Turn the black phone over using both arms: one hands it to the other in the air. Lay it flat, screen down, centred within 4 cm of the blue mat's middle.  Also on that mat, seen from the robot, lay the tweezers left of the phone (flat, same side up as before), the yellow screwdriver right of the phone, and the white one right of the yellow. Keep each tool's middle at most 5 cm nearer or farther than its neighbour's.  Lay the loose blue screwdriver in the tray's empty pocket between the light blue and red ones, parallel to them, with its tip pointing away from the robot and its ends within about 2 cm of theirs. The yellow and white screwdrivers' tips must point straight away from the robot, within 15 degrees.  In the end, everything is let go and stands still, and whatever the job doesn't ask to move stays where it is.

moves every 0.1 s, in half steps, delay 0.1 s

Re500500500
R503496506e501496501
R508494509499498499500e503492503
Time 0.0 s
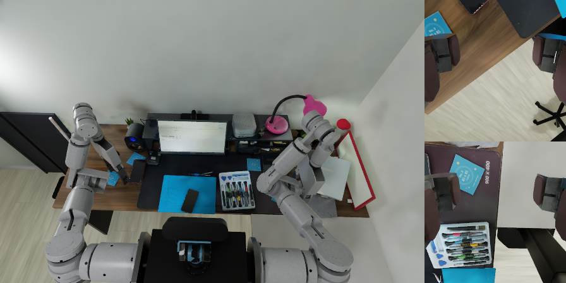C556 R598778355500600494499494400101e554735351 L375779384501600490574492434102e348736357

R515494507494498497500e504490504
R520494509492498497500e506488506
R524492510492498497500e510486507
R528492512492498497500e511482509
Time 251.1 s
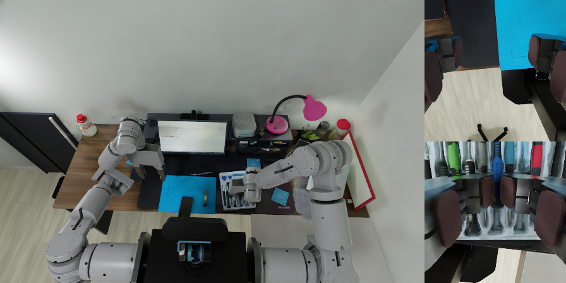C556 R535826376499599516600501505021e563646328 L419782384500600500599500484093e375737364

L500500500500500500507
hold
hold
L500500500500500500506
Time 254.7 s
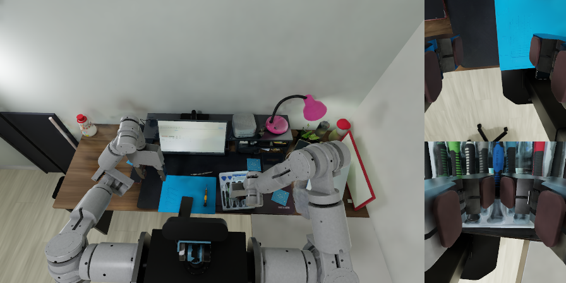C556 R535827370498599516600501505020e559644324 L419782384500600500599500484097e375737364

R500500497
R500500497 L500500500500500500505
R500500497
R499500496
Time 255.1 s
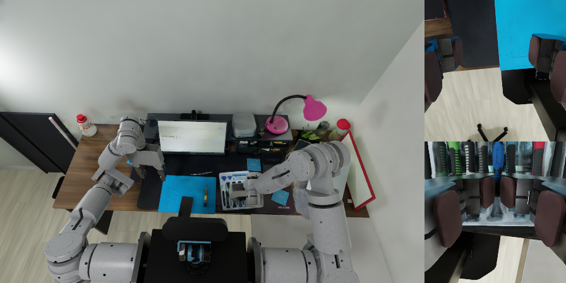C556 R535827370498599516600501505020e558644324 L419782384500600500599500484094e375737364

R500500494 L500500500500500500506
R500500494
R501500496
R501500496 L500500500500500500506
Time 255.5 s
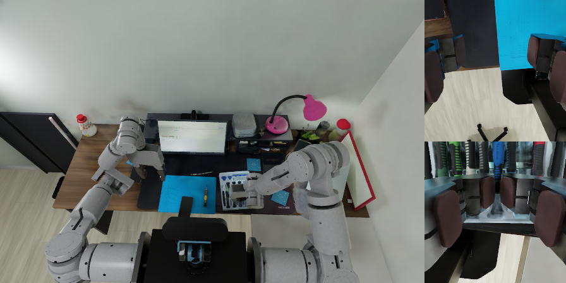C556 R535827369498599516600501505020e557644323 L419782384500600500599500484095e375737364

hold
R500500497
R499500496 L500500500500500500506
R499500496
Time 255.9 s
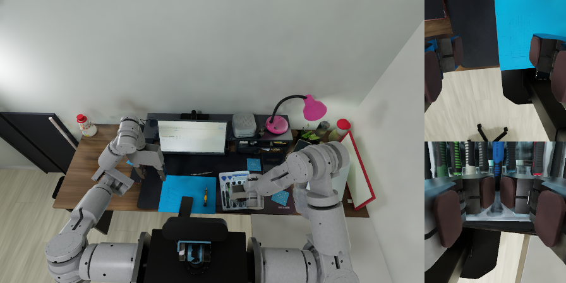C556 R535827368498599516600501505020e556643322 L419782384500600500599500484095e375737364

R501500496
R501500496 L500500500500500500505
R501500496
R500500497
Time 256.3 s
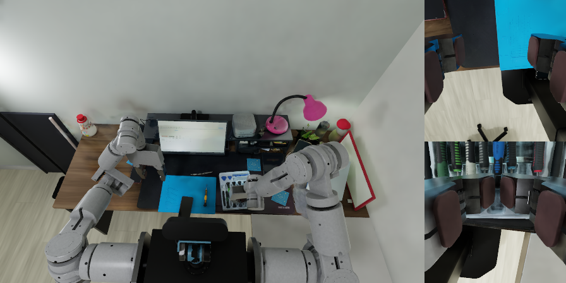C556 R535827367498599516600501505020e556643321 L419782384500600500599500484094e375737364

hold
hold
hold
hold
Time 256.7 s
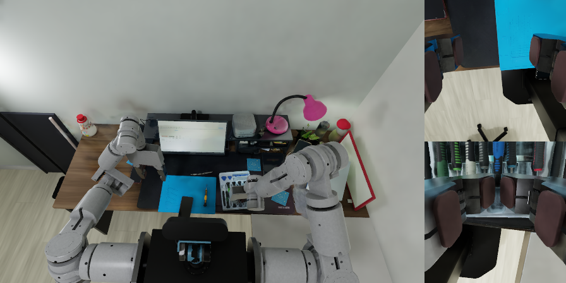C556 R535827367498599516600501505020e555643321 L419782384500600500599500484097e375737364

hold
L500500500500500500505
hold
hold
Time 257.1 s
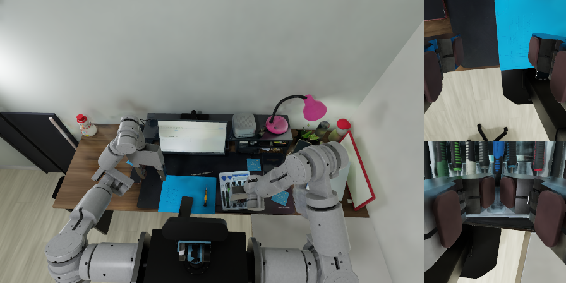C556 R535827367498599516600501505020e555643321 L419782384500600500599500484093e375737364

L500500500500500500506
hold
hold
L500500500500500500507
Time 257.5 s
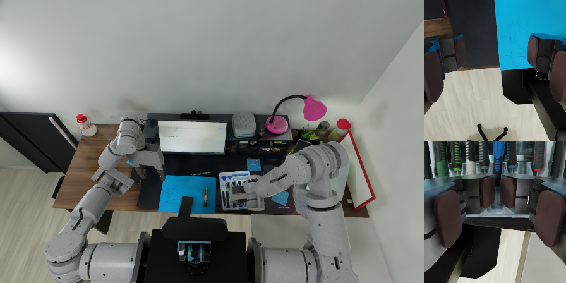C556 R535827367498599516600501505020e555643321 L419782384500600500599500484094e375737364

hold
hold
L501500499500500500506
hold
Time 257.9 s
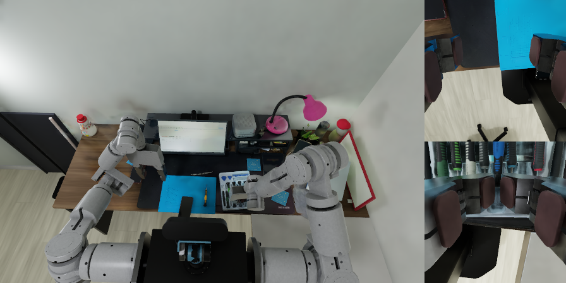C556 R535827366498599516600501505020e555643321 L419782384500600500599500484096e375737364

hold
hold
hold
hold
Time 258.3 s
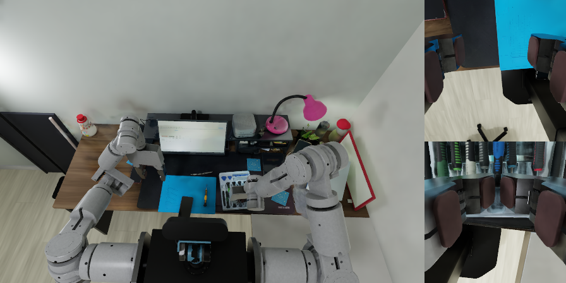C556 R535827367498599516600501505020e555643321 L419782384500600500599500484094e375737364

hold
hold
hold
hold
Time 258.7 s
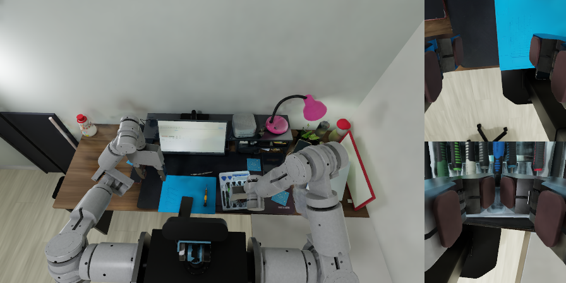C556 R535827367498599516600501505020e555643321 L419782384500600500599500484097e375737364

hold
L500500500500500500505
hold
hold
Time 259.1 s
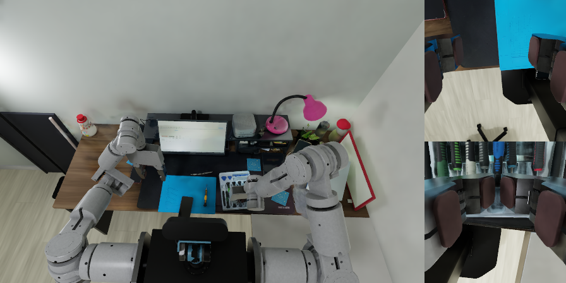C556 R535827367498599516600501505020e555643321 L419782384500600500599500484094e375737364

L500500500500500500506
hold
hold
L500500500500500500507
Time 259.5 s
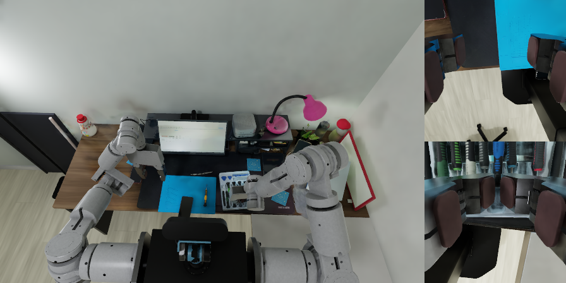C556 R535827367498599516600501505020e555643321 L419782384500600500599500484094e375737364

hold
hold
L500500500500500500505
hold
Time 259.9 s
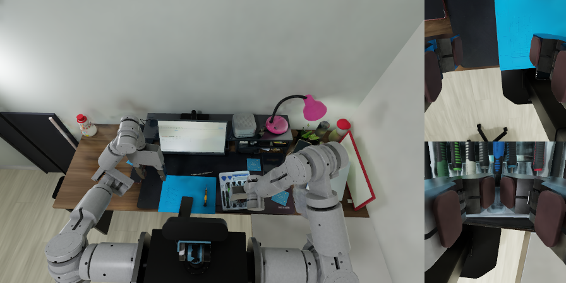C556 R535827367498599516600501505020e555643321 L419782384500600500599500484095e375737364

hold
L500500500500500500505
hold
hold
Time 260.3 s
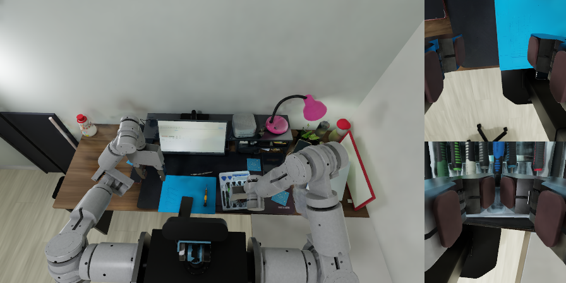C556 R535827367498599516600501505020e555643321 L419782384500600500599500484094e375737364

hold
hold
hold
hold
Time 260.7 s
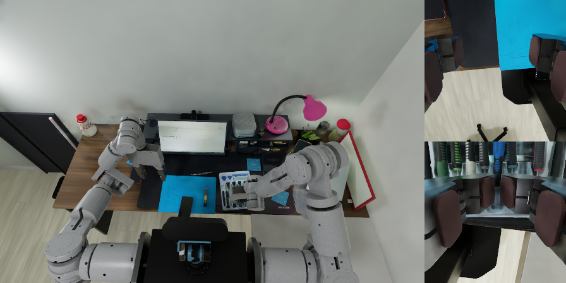C556 R535827367498599516600501505020e555643321 L419782384500600500599500484096e375737364

hold
L500500500500500500505
hold
hold
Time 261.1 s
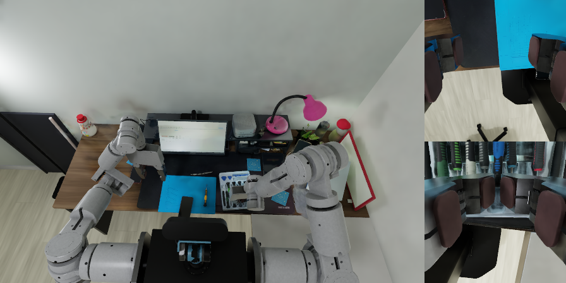C556 R535827367498599516600501505020e555643321 L419782384500600500599500484093e375737364

L501500501500500500506
hold
hold
L500500500500500500506
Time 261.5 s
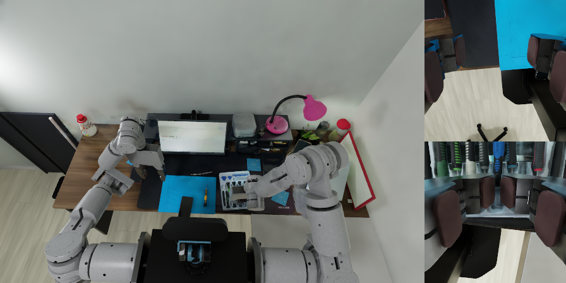C556 R535827367498599516600501505020e555643321 L419782384500600500599500484095e375737364

hold
hold
L500500500500500500507
hold
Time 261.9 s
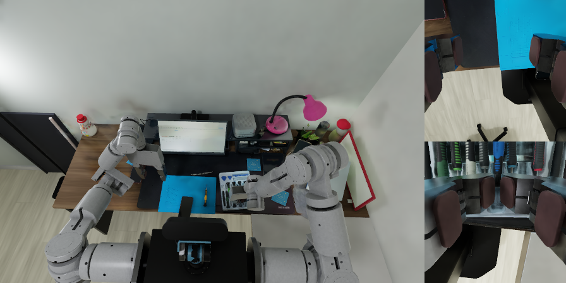C556 R535827366498599516600501505020e555643321 L419782384500600500599500484096e375737364

hold
L500500500500500500505
hold
hold
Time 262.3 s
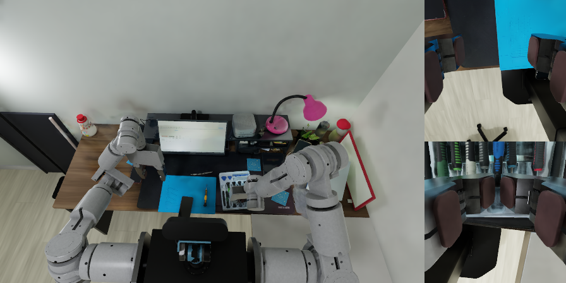C556 R535827366498599516600501505020e555643321 L419782384500600500599500484094e375737364

hold
hold
hold
hold
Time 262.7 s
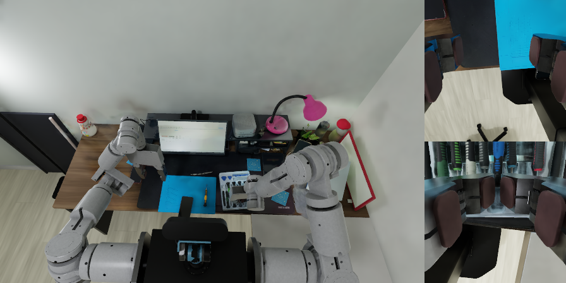C556 R535827366498599516600501505020e555643321 L419782384500600500599500484097e375737364

hold
L500500500500500500505
R500500503
R500500506
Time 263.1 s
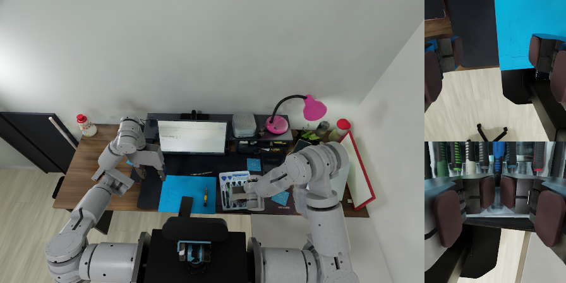C556 R535827366498599516600501505020e555643321 L419782384500600500599500484094e375737364

R501498504 L500500500500500500505
R500498506
R499498504
R499498504 L500500500500500500507
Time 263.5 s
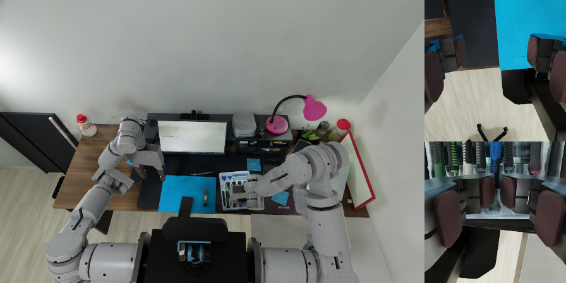C556 R536827367499599516600500504020e556643322 L419782384500600500599500484094e375737364

R501500504
R500500506
R500498506 L500500500500500500506
R500498506
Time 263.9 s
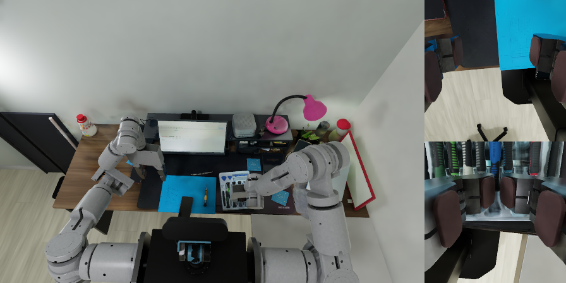C556 R536826368499599516600500504020e557643322 L419782384500600500599500484096e375737364

R500500506
R499500504
R499500504
R500498506
